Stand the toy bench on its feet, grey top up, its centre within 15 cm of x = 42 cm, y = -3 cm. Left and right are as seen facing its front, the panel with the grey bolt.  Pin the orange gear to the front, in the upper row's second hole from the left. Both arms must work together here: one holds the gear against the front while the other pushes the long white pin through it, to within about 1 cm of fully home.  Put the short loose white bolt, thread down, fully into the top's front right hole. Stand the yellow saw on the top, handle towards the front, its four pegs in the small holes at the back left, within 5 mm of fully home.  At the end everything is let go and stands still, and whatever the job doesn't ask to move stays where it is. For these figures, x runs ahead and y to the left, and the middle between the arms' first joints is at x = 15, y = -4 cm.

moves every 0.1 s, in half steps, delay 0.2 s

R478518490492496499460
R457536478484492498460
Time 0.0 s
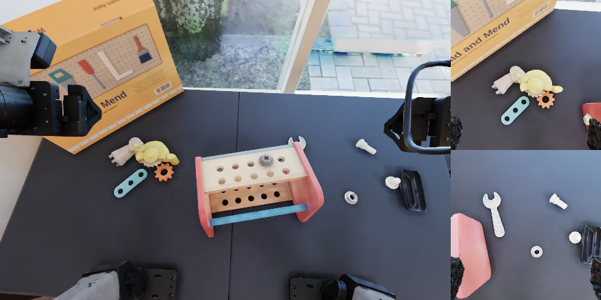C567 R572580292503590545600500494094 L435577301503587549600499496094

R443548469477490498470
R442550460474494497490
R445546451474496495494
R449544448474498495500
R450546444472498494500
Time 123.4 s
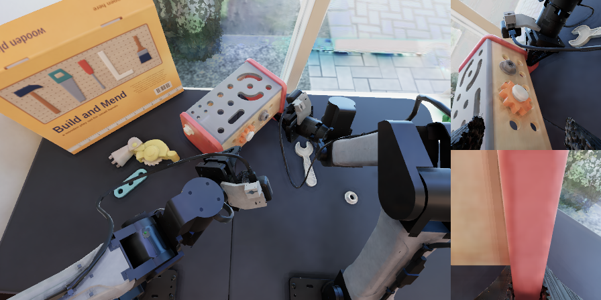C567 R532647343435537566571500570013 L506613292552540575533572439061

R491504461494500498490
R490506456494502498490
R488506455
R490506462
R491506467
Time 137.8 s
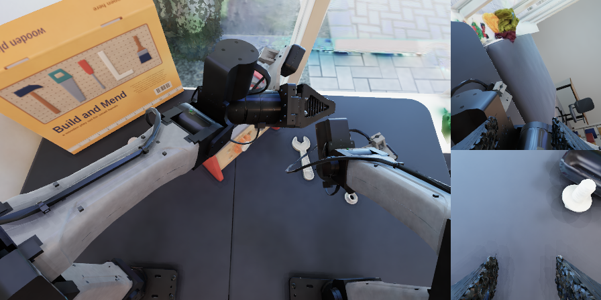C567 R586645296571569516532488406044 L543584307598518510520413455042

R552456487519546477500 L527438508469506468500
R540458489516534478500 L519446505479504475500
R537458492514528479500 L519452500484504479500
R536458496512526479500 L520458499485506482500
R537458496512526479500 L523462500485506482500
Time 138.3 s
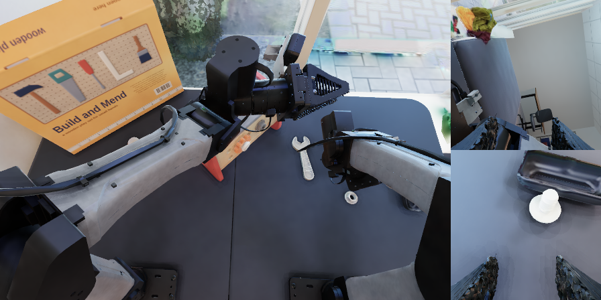C567 R592645293575566499506492400044 L546578310600503508505403476042

R537460496512526479500 L523466502483504481500
R538460495510526478500 L523466502483504483500
R533460497510522478500 L519466500486504485500
R528460499509516480500 L515470501493502489500
R523458502507510479500 L511474500497502490500
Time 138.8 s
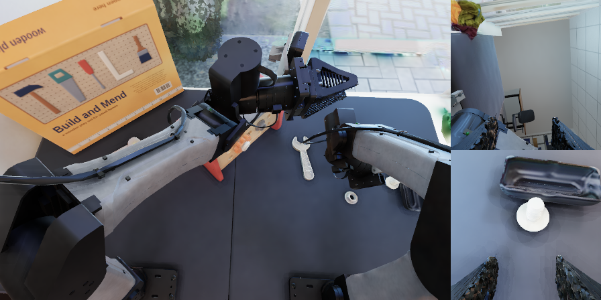C567 R595645292576565490492494400044 L549576311600496507497401486042

R522458504507506481500 L509480499500502494500
R523460506507504481500 L511482500
R523460506507504481500 L510484501
R521464506506504483500 L508488501
R515470505505502487500 L504492499
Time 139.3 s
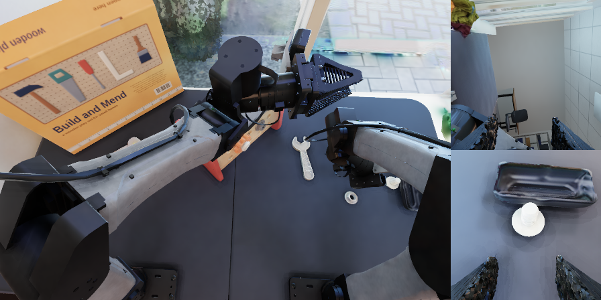C567 R596644291577563488488495401044 L550573311600493506494401488042

R510478501503500491500
R506486500502500494500
R502490501
R500492500
R499494502
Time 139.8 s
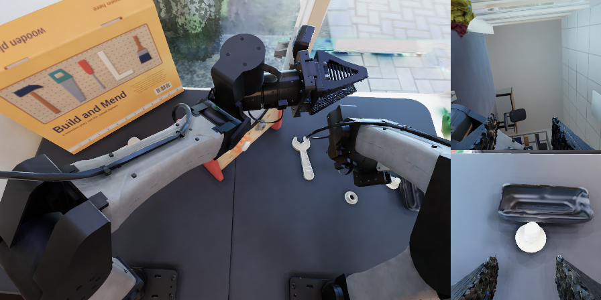C567 R598641292580558487487497401044 L550572311599491505492401488042

hold
hold
hold
hold
R517514493
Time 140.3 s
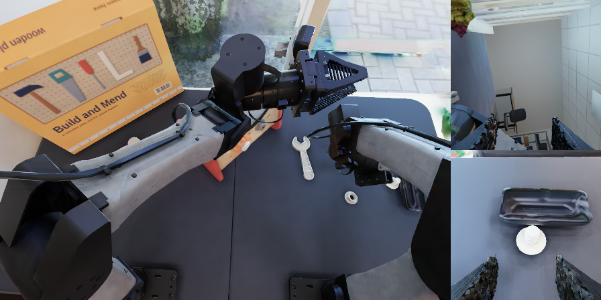C567 R599640292581558488487498401044 L550572311599491505492401488042

R530522487499502502500
R532524488
R527528490
R520530497
R520530499
R515526501
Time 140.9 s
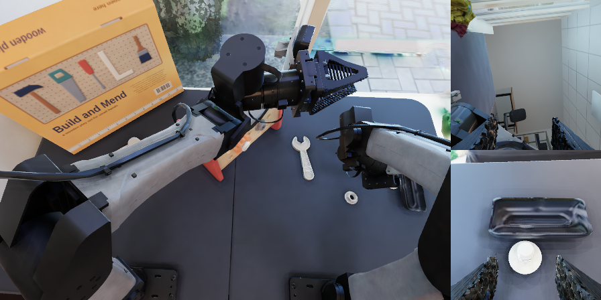C567 R604641289580558485483498401044 L550572311599491505492401488042

R511524504
R509526503
R511528500
R511530498
R511532498
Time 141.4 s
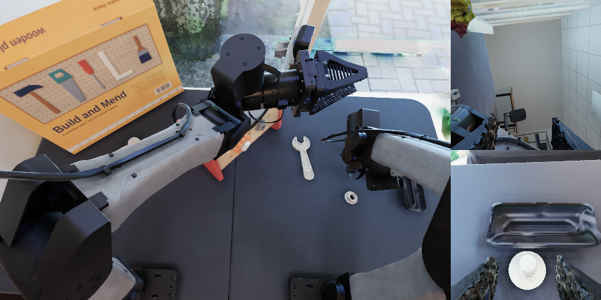C567 R607643289581558486484499401044 L550572311599491505492401488042

R507530498
R503530499
R498528499
R497528497
R497528497
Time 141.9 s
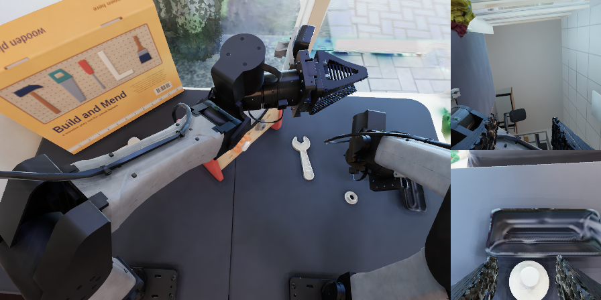C567 R610644289581557487484500401044 L550572311599491505492401488042

R496528494
R497524497
R496520499
R497514501
R497508501
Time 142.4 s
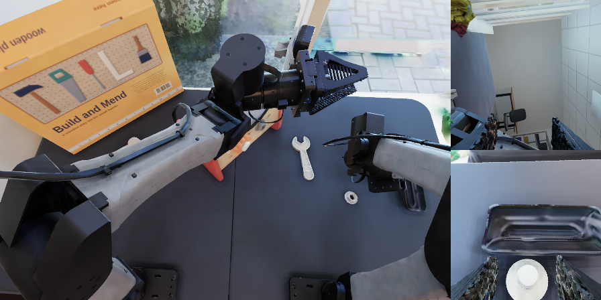C567 R609646289581557487485499401044 L550572311599491505492401488042

R498504499
hold
hold
hold
hold
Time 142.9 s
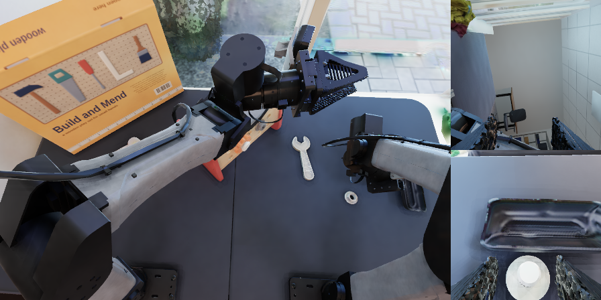C567 R609647289580558488486499401044 L550572311599491505492401488042

hold
R501500498500502500460
R501500498500502500460
R501500498500502500477
R500500500500502500489
R498500499500502500489
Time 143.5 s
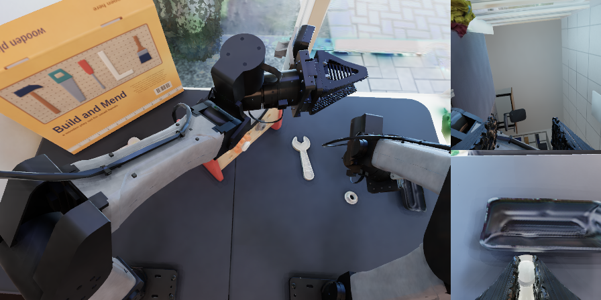C567 R609647289580558487486499401012 L550572311599491505492401488042

R498500499500500500489
R491472501
R482444502
R470414506506500506490
R464386517517498511490
R457382525530496522490
R455396520534494529490
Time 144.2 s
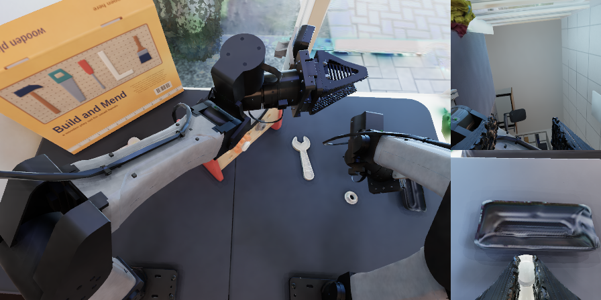C567 R608643288579560486485496401012 L550572311599491505492401488042

R452414517534492536490
R449420518535490540490
R449420524536488541490
R448416526540488542490
R448414526540488542490
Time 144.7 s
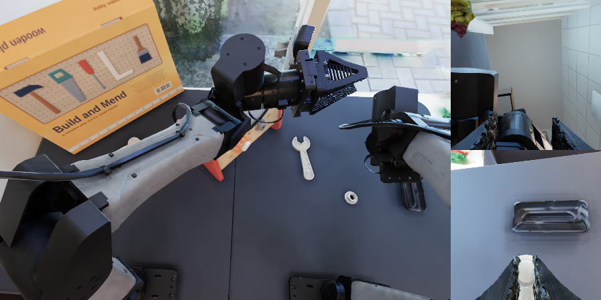C567 R600626292567574501487514402012 L550572311599491505492401488042

R451414525540488542490
R450412527541488540490
R447412528543486541490
R446408527545486542490
R446404527546486542490
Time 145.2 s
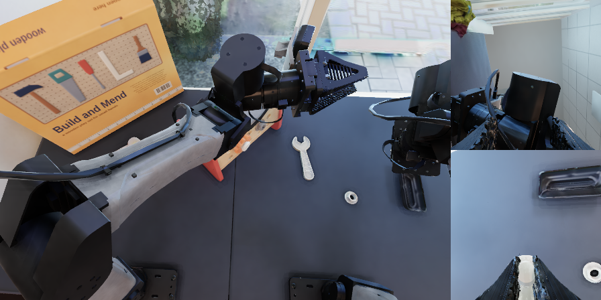C567 R593613296547586521486531406012 L550572311599491505492401488042

R443400528546486542490
R442398530549486541490
R442396532551488542490
R440394530551488542490
R440388532553486542490
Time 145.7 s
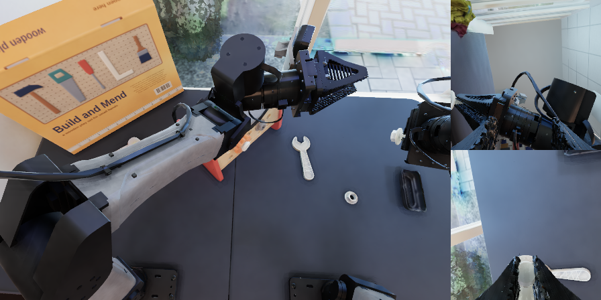C567 R585601299524588541481545413012 L550572311599491506492401488042

R440384532553486542490
R439382529553486540490
R439380529555486541490
R437376528555486541490
R440370532558486540490
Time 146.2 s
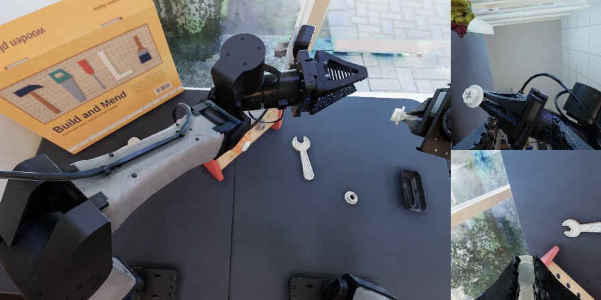C567 R578589303502581559470556423012 L550572311599491506492401488042

R454384528552488527490
R467402522544490514490
R477418517537490505490
R484426515532492499490
R488430515530492498490
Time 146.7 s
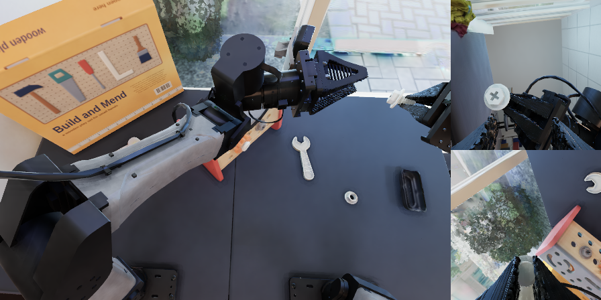C567 R571581306485571569459559431012 L550572311599491506492401488042

R491430514529494496490
R492436512527494495490
R495452509521496495490
R497476508511498498490
R502494507
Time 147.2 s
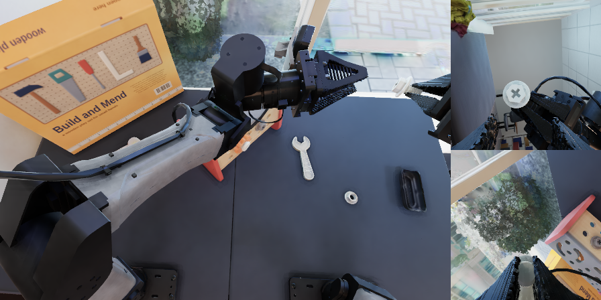C567 R570574307483563576461566436012 L550572311599491506492401488042

R502504505
R503506503
R502506501
R502508501
R502508501
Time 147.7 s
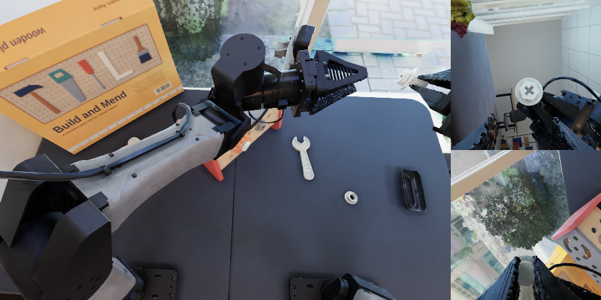C567 R569571307483559578462569439012 L550572311599491506492401488042

R502506501
R502506501
R502506501
R502506501
R500504500
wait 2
L522496499500500500506
L539492497500500500506
L543490498
L542498500
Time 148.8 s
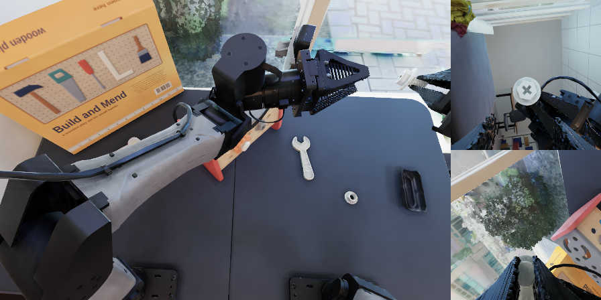C567 R569571308482560578461569439012 L552571311599491505492401488046

L534502506
L531504509
L524506509499498504500
L521506507
L519506507
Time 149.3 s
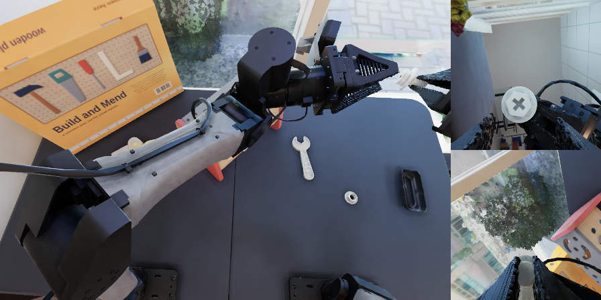C567 R569571308482560578461569439012 L560569310599491504492401487048

L519506505
L520506503
L520504503
L513506505
L509506505
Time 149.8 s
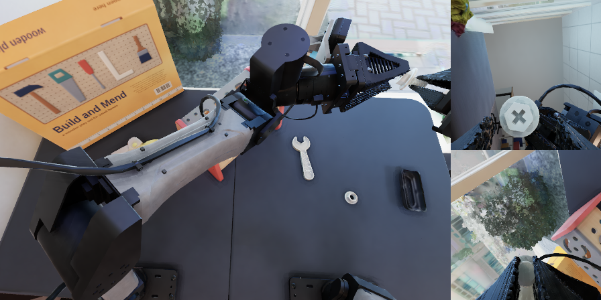C567 R569571308482560578461569439012 L563569310600492505492401487048

L505506504
L503506503
L503504503
L503504503
L501504503
hold
